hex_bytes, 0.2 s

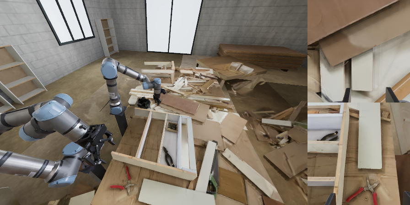R -211 515 232, 47 88 -8, -18 1 -98, 87. L 38 825 972, 0 100 0, 55 0 -84, 49. Camera 929, 0 64 77, 100 0 0

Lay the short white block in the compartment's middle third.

80080080080080080000B7FD7FF7FC80080080070D
